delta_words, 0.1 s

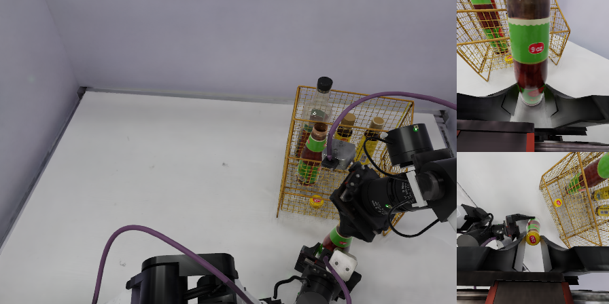R 217 582 323, -44 83 34, 61 0 79, 33. L 217 727 322, 50 0 86, 86 2 -50, 54. Camera 777, 0 77 64, 100 0 0

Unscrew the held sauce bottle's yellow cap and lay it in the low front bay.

R left 3 up 5 near 4 ccw 16 close 33 L left 3 down 1 away 1 ccw 1 tipleft 1 close 41
